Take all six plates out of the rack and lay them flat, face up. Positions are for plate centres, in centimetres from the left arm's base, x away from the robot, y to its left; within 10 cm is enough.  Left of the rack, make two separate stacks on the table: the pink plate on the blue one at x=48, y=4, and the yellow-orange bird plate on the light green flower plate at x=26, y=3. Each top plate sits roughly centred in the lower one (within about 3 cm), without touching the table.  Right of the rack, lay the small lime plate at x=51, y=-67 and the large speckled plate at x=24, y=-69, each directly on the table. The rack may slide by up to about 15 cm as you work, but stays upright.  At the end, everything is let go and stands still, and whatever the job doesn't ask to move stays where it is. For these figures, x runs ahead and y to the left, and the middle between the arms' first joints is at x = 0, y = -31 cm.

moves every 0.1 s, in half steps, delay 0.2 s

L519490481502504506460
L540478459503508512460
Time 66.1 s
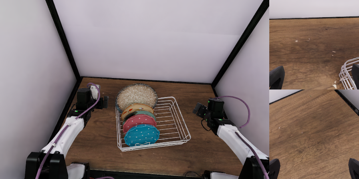C548 R610681370528563572588514454088 L454667383519550585598492482088

L551470449505512516471
L556468438509512519495
L550480437509510521500
L552496433505510524500
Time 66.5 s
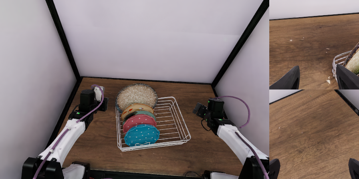C548 R610681370528563572588514454088 L460665378522550584597495477046

L533502452503506520500
L529500454505504520500
L529502450505504522500
L540502435507508524500
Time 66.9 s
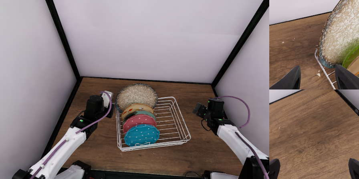C548 R610681370528563572588514454088 L470664368526549583595505468045

L531496450507506518500
L521492451509506519500
L521490449509506521500
L530490434510510525500
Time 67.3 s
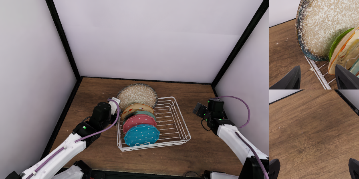C548 R610681370528563572588514454088 L479664359528549583591513461045

L523490446507508520500
L513482451509504519500
L509472449511504521500
L520458437513510523500
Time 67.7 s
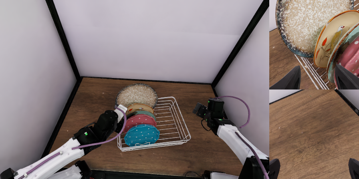C548 R610681370528563572588514454088 L486663349531549581585523453045

L515452453513506515500
L507462453515504515500
L505482448515504517500
L512492431517508519500
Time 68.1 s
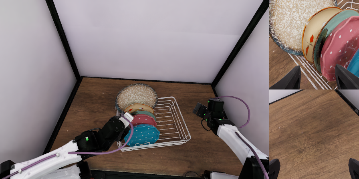C548 R610681370528563572588514454088 L491661340534550580577534447045

L503488452513502511500
L494498468513496509500
L489508479511494509500
L496514474511498509500
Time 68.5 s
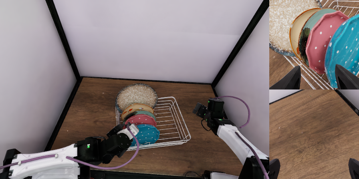C548 R610681370528563572588514454088 L495662329537548579568544441045

L500522474509500511500
L495520484509496509500
L494518494508494507500
L494516498508494505500
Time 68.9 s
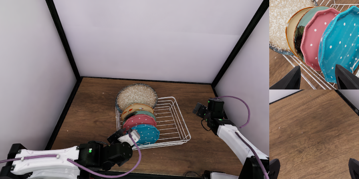C548 R610681370528563572588514454088 L496664324538547579564549440045

L496514502506496506500
L500512502506496504500
L504510502506498502500
L506510500508500502500
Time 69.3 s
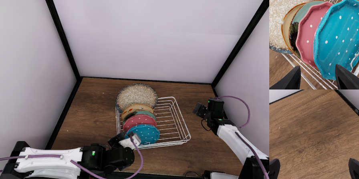C548 R610681370528563572588514454088 L496668323536548580561552441045

L506504500508498500500
L504496502508498498500
L502490504506496498500
L500490506506496498500
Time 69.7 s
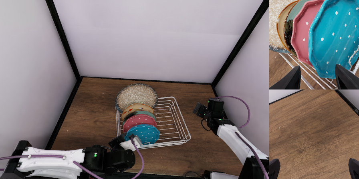C548 R610681370528563572588514454088 L497671322536548580559554440045

L500490506506496498500
L500490506506496498500
L500492506506496498500
L500494504
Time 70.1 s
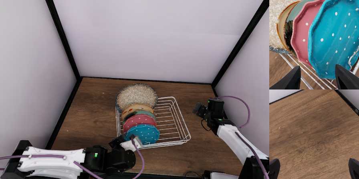C548 R610681370528563572588514454088 L497670322536547580560554441045

L500496502
hold
hold
hold
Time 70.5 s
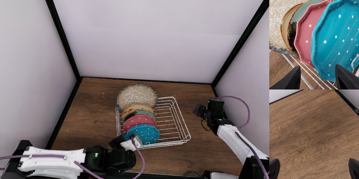C548 R610681370528563572588514454088 L497669323535545582561555443045

hold
L505500514
L510496529498502500500
L515500543
L521508545496506500500
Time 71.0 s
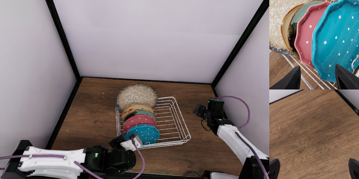C548 R610681370528563572588514454088 L497669323535544582561555444045

L524512527496510500500
L529514518496512500500
L529512514496512498500
L525512516496508498500
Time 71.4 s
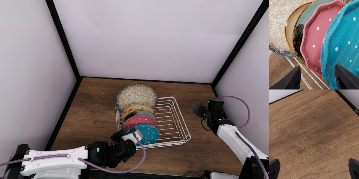C548 R610681370528563572588514454088 L498669330533544583562557446045

L521514513496508496486
L521514509496508496486
L519514509496506496491
L519512509496506496491
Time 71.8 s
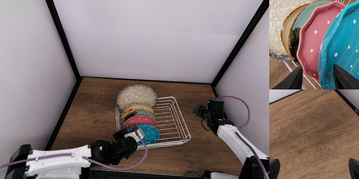C548 R610681370528563572588514454088 L500671333533545583561557445036

L519514511496506496491
L514510507496506494490
L512506503496506494495
L510502499496506494500
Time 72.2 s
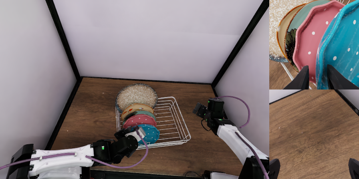C548 R610681370528563572588514454088 L501673334534545583560557444022

L510500499496504496500
L508502500496504496500
L508502500496504496500
L506500500496504496482
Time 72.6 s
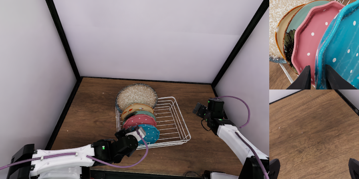C548 R610681370528563572588514454088 L502673335534545583560557444018

L504500500496502498482
L504500498498502498491
L504500498498502500490
L502500498498502500490
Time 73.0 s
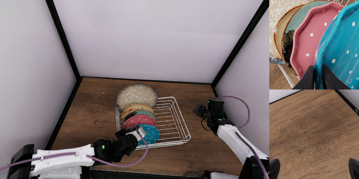C548 R610681370528563572588514454088 L502674335535545582561556443010

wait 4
L503494488510502501490
L505486478520502503490
L503468478524500503490
L503452480526500502490
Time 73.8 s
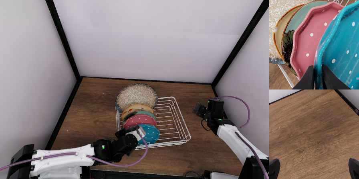C548 R610681370528563572588514454088 L502673335536545582560556443010

L498434496520496499491
L495414508516494497491
L493388516514492493491
L495360522513492485491
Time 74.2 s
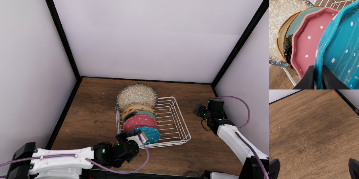C548 R610681370528563572588514454088 L503672331536542583554563445010

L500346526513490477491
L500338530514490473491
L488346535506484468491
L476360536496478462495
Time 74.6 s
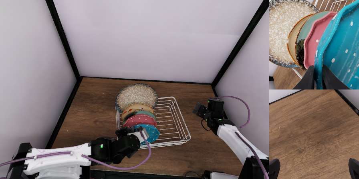C548 R610681370528563572588514454088 L503662332535544582549566443008

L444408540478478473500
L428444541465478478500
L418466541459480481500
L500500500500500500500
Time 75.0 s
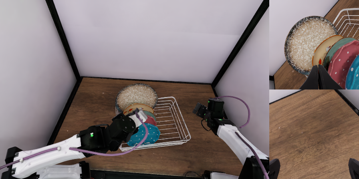C548 R610681370528563572588514454088 L501640339536539585566554448000

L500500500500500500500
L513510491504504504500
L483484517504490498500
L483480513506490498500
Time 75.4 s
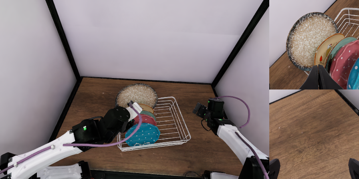C548 R610681370528563572588514454088 L498638341537544582569547444000

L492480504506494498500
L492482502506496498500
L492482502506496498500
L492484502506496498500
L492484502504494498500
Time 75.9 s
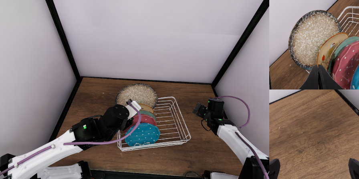C548 R610681370528563572588514454088 L496638342535545583570546446000

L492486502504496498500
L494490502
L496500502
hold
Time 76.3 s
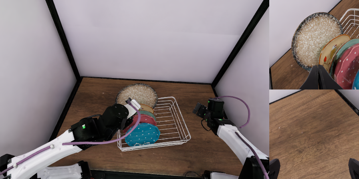C548 R610681370528563572588514454088 L496636343534543584571547447000

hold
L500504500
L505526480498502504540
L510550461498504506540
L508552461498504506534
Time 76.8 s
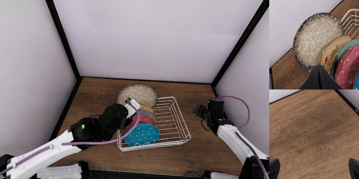C548 R610681370528563572588514454088 L495635343533542584572547448005

L504568462497502508505
L500572466496498506500
L500576464496498506500
L504584460496502506500
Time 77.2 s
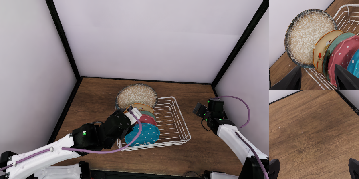C548 R610681370528563572588514454088 L497642337535543583567550445043

L502578466498500504500
L500576470498498504500
L500564472
L501552476500496500500
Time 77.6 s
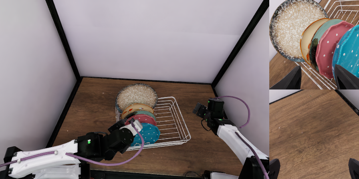C548 R610681370528563572588514454088 L498654330536546581562552442043

L499546480
L495540484500496500500
L493532490
L496528496
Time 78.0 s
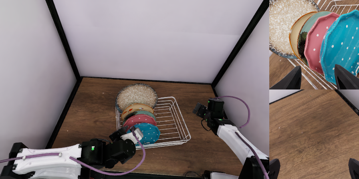C548 R610681370528563572588514454088 L498661325537547580561553441043

L498528500498496500500
L500530502
L500532502498498504500
L502536502
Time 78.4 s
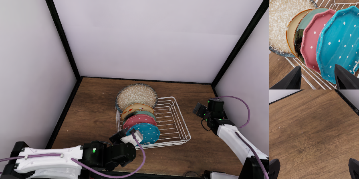C548 R610681370528563572588514454088 L498663324536547580561553441043

L502534502
L502530502
L500524500
L500522500
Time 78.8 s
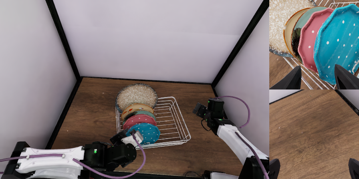C548 R610681370528563572588514454088 L499665325536547581562553441043

L498522500
L498522500
L498520500
L498514500
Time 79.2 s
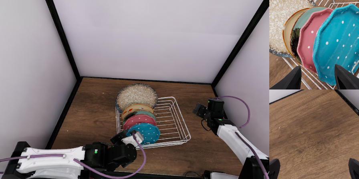C548 R610681370528563572588514454088 L499666325536547581562553441043

L498506500
hold
hold
hold
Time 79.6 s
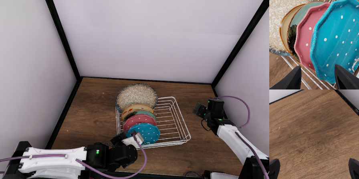C548 R610681370528563572588514454088 L499668325535548580560554441043

L499500514
L498500530500502498500
L502504540
L510506539500508500500
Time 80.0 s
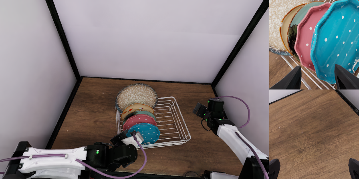C548 R610681370528563572588514454088 L498668326534548581562553442043

L519500523500512500500
L525504516502512500500
L525508512502512500500
L523512513500510502500
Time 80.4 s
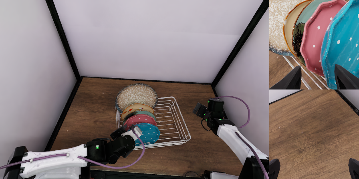C548 R610681370528563572588514454088 L497670332533548581563552443043

L519510511500508502486
L521506509500508500486
L518506507502508500491
L517510509502506500492
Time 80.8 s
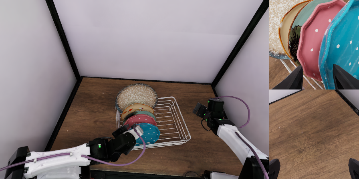C548 R610681370528563572588514454088 L499672334534548581562553442034

L515510509502506502492
L514506505500506502491
L512502503500506500495
L510498499
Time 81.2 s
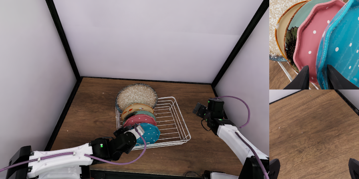C548 R610681370528563572588514454088 L501673336535548581562553442022

L508498500
L506498500
L506500500
L504500500500504502482
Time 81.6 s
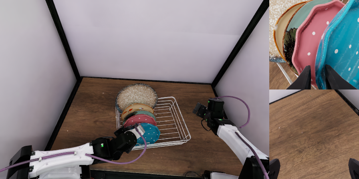C548 R610681370528563572588514454088 L501673336536548580562552441018

L502500500500502502482
L502500500500502502491
L502500500498500498491
L502500498498500498491
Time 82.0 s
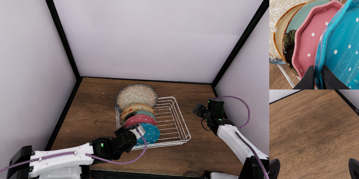C548 R610681370528563572588514454088 L502673336536548580560554441009

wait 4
L501492490510498497492
L503486478520498499492
L503468478524498501492
L503450480526498500492
L502428494518500497492
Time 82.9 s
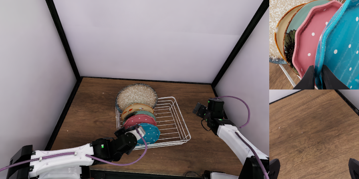C548 R610681370528563572588514454088 L502673335535545582559557443009

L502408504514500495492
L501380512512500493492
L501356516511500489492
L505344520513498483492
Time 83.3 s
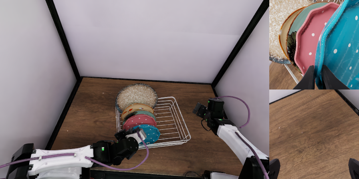C548 R610681370528563572588514454088 L501671333534544583555563445009

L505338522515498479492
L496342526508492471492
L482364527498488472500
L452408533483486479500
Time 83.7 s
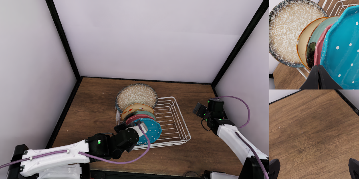C548 R610681370528563572588514454088 L502654335535542584557561446000

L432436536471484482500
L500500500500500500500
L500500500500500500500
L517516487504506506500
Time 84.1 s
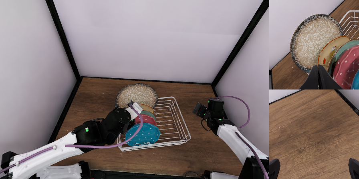C548 R610681370528563572588514454088 L496636343533539586573547451000

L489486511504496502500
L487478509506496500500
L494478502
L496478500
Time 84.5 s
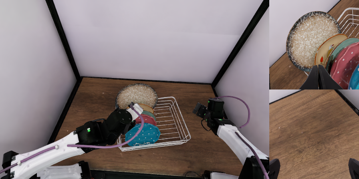C548 R610681370528563572588514454088 L498640342534541584571548448000

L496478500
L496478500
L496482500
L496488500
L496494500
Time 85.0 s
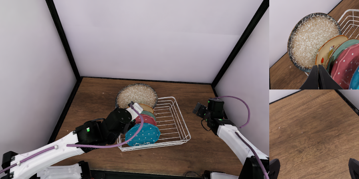C548 R610681370528563572588514454088 L498639342534540585571547448000

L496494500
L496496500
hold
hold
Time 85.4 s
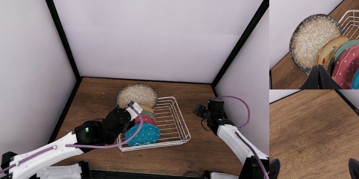C548 R610681370528563572588514454088 L498638342534540585571548449000

hold
hold
hold
L507524482497502508540
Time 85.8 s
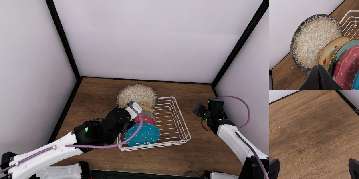C548 R610681370528563572588514454088 L497637342534539586571549450000

L512548461493506516540
L511556457491508521534
L505580456488506527505
L497602458488504531500
L497616456486504535500
